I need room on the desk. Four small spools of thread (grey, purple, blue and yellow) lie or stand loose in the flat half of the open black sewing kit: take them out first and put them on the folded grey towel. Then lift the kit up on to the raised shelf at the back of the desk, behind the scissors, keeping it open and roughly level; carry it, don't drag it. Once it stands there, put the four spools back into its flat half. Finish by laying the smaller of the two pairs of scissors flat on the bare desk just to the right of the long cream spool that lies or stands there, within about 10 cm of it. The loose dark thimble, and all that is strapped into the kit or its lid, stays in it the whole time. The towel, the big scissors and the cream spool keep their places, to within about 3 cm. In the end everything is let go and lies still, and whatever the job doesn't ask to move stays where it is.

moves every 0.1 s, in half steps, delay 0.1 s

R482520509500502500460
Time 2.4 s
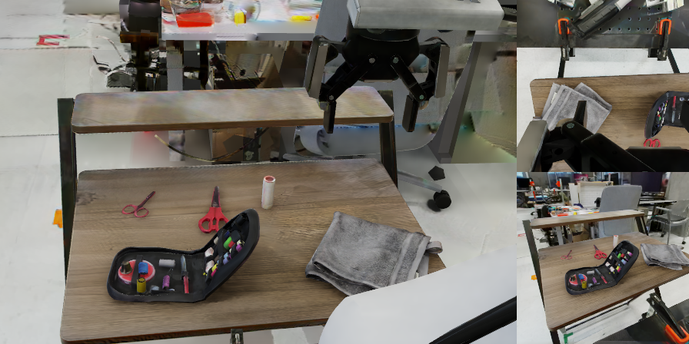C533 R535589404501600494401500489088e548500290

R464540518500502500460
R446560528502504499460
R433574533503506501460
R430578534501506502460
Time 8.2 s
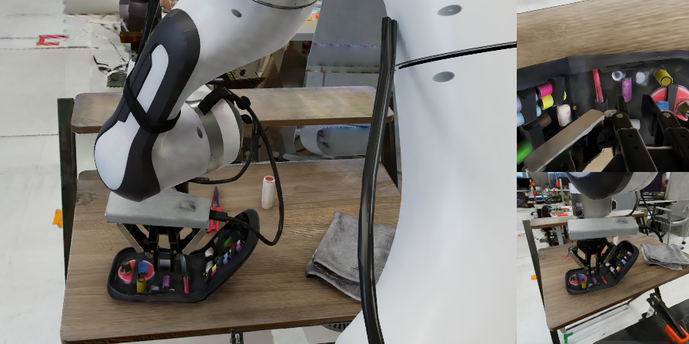C533 R472669434500600500400500502021e521521368

R498528501500492500500
R499520503500494500500
R501518502
R501516502
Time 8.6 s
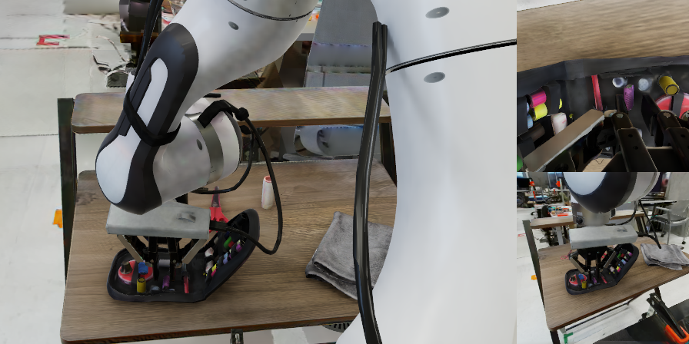C533 R472673434500600500400500501021e519523370

R502516499
R501514497
R503514497
R501508497
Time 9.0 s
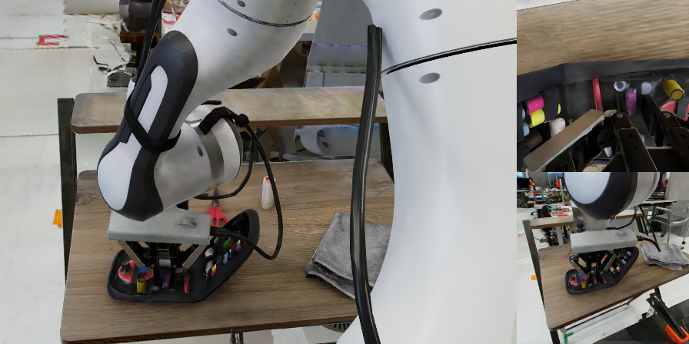C533 R472675434500600500400500500021e519525371

R502504499
hold
hold
hold
R502500499500496500479
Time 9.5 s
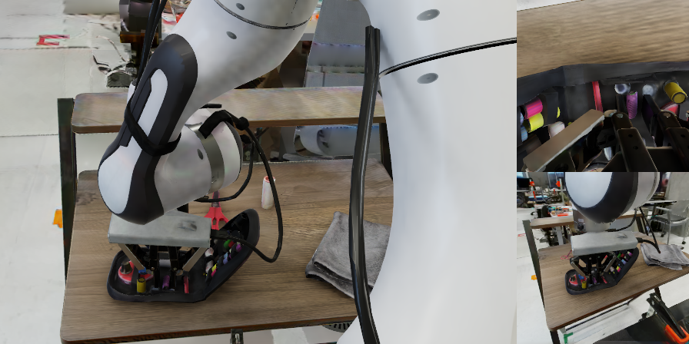C533 R472676434500600500400500500021e519525371

R502500499500496500479
R502500499498498501483
R502500499498498501491
R502500499498498501492
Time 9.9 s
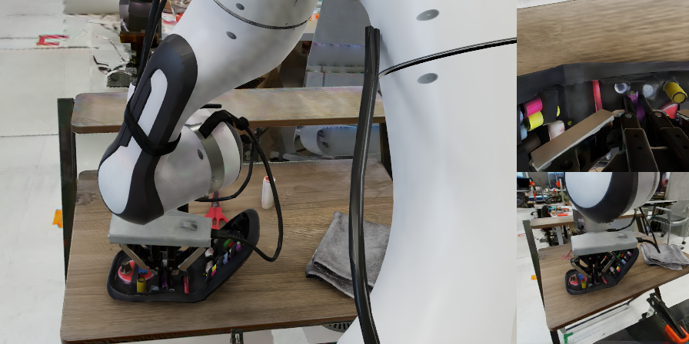C533 R472676434500600500400500499008e518525371

R502500499498500501492
hold
hold
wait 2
R501476497
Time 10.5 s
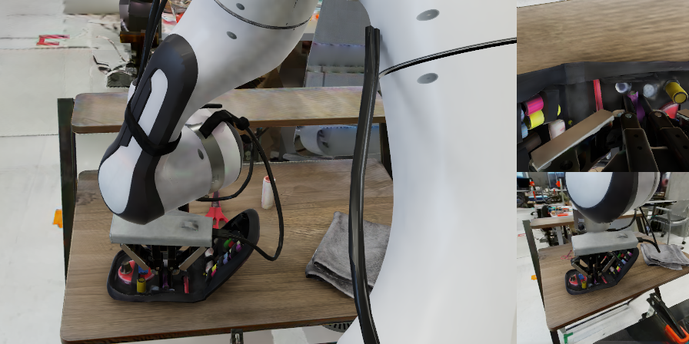C533 R473676434500600500400500498008e519525371

R499452498
R501430497
R506410493
R519400493
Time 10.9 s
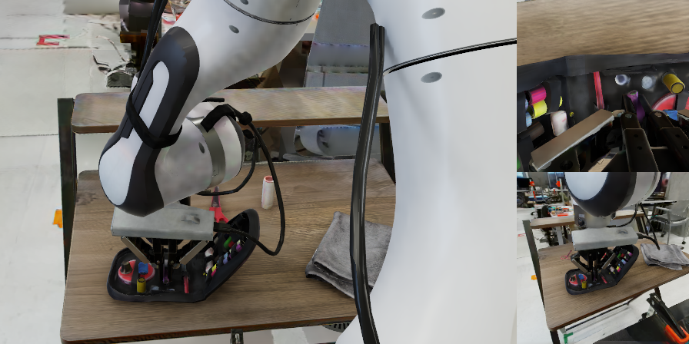C533 R472673436499600500400499499008e520523370

R530398488
R546404486
R560412483
R580404485
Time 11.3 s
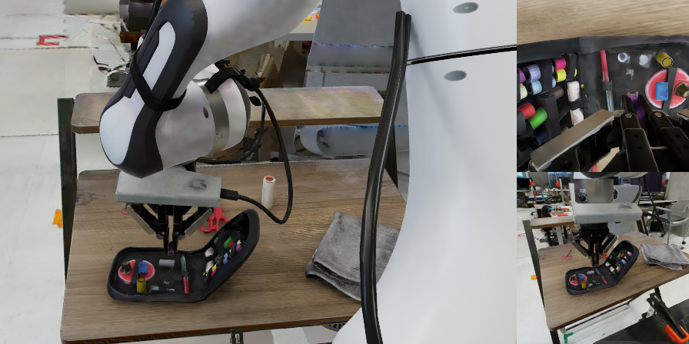C533 R475661438499600501400499499008e524517365

R597394490
R604392491
R606396490
R596418488
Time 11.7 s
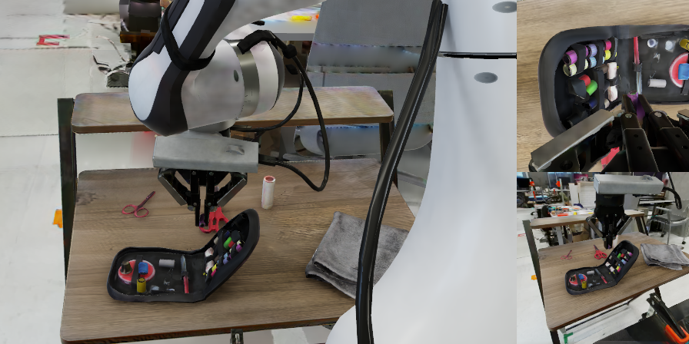C533 R488649442499600500400499499008e530511359

R587438485
R582460485
R580476485
R582490489
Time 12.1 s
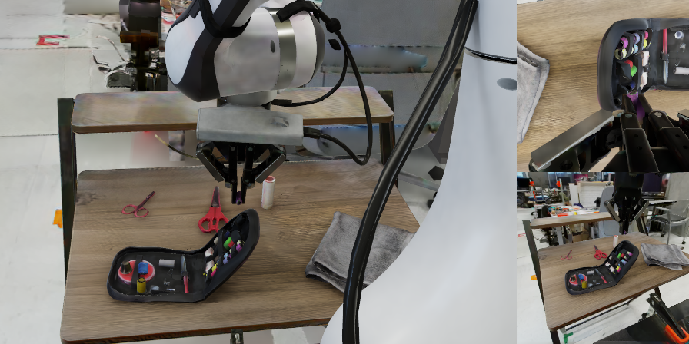C533 R501641444499600501400499499008e535507353

R581498492
R582512495
R583522497
R578530501
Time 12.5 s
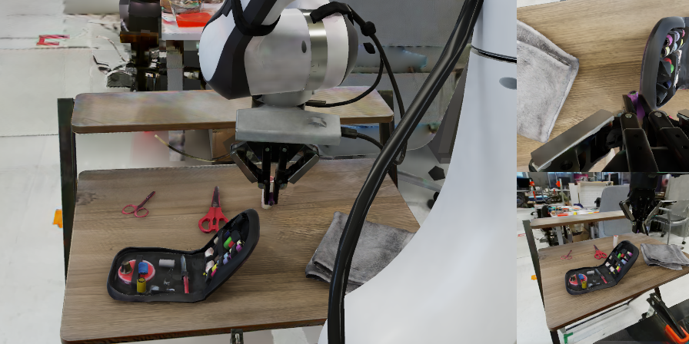C533 R513642445500600499400500499008e538507353

R574542507
R572550512
R572556514
R552544512
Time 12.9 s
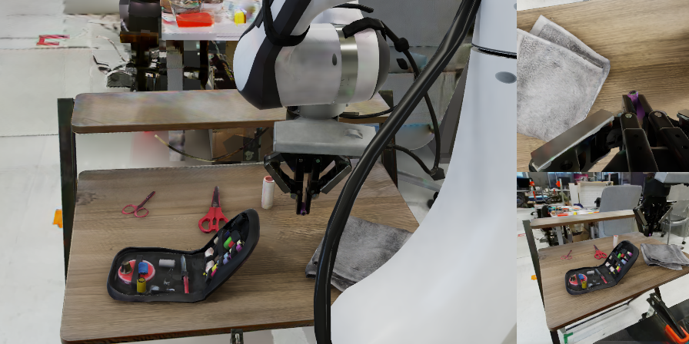C533 R527648446500600498400500499008e541508357

R553544514
R554544517
R549538519
R549544521
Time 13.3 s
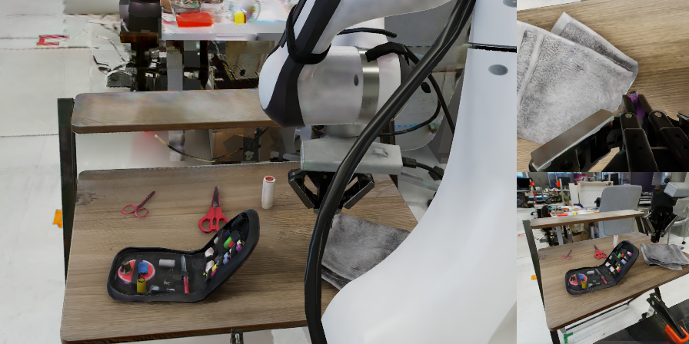C533 R535654447500600498400500499008e543511361

R546548523
R530536521
R520540518
R513538516
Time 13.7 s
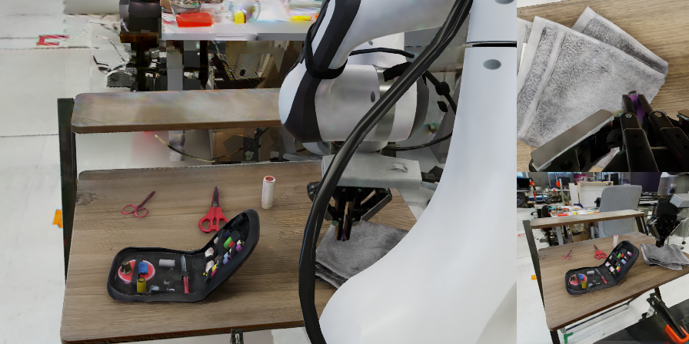C533 R542661448500600498400500499008e546514365

R508538516
R508534514
R505530513
R502524510
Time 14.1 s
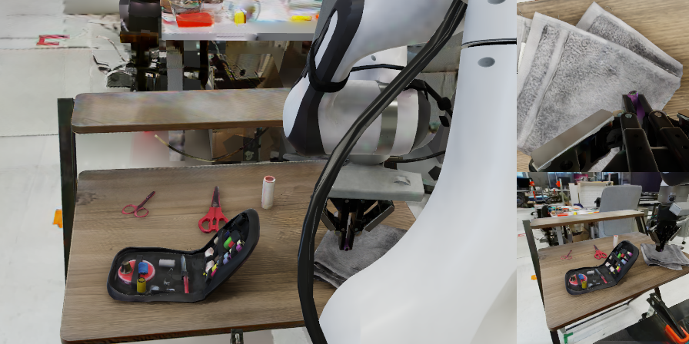C533 R544666449500600498400500499008e546517369

R501520508
R500518506
R500518506
R500518506
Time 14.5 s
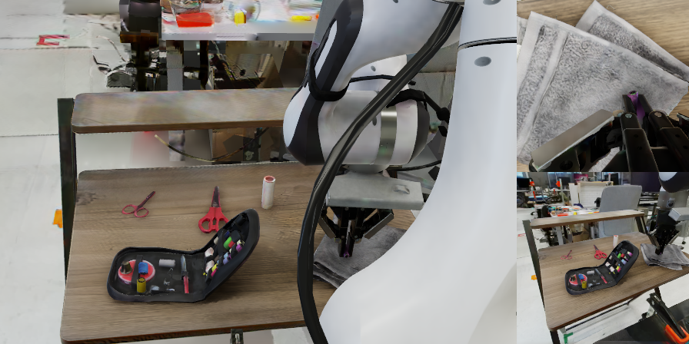C533 R544669449500600498400500499008e547519371

R501512508
R501508508
R500502511
R500500511
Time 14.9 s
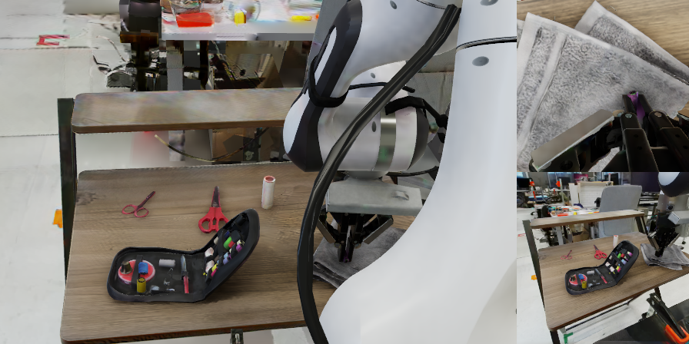C533 R544672449500600498400500499008e547520372

R499498509
R501500508
R500500506
hold
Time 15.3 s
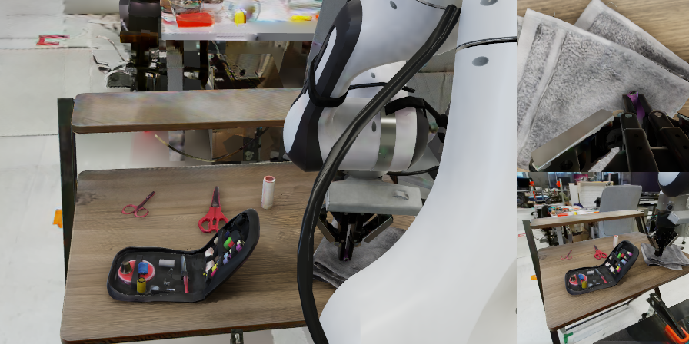C533 R544671449500600499400500499008e547520372

hold
hold
hold
hold
R498500501500500500529
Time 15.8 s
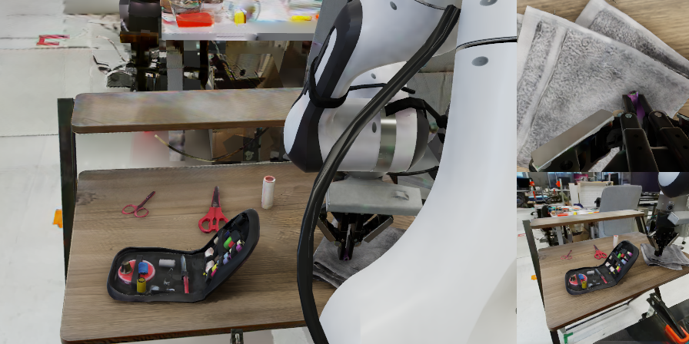C533 R544671450500600499400500499008e547520372

R500500500500500500529
R500500500500500500527
R499500498500500500517
R499500498500500500509
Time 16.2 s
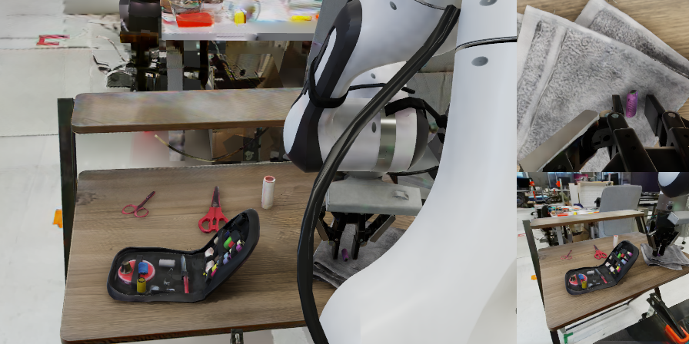C533 R544671450500600500400500499032e547520372

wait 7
R499478498
R499458498
R490436497
R484418493
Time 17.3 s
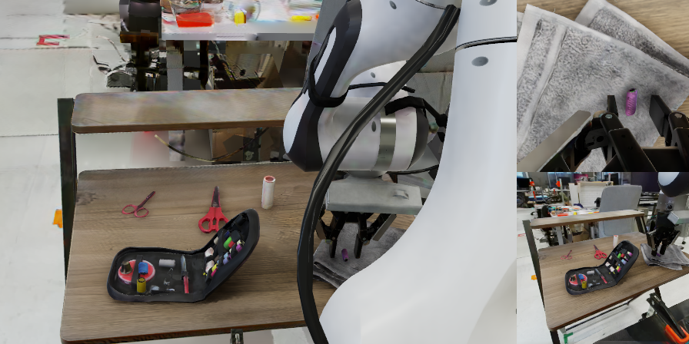C533 R544670451500600500400500499037e546520372

R468412480
R456414470
R432416458494500500500
R415418450
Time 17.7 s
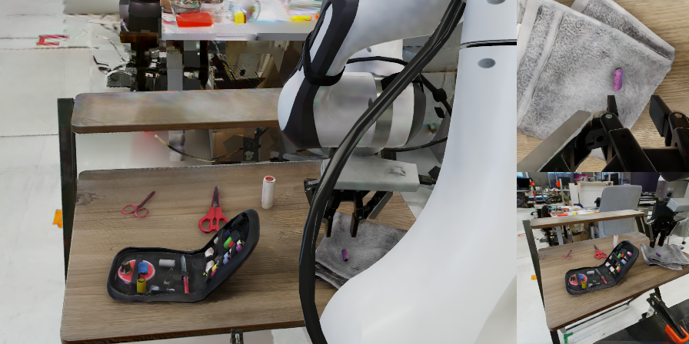C533 R541661452500600502400500497037e545515367

R396412444494500500500
R386404440
R393410441
R406416442496504500500
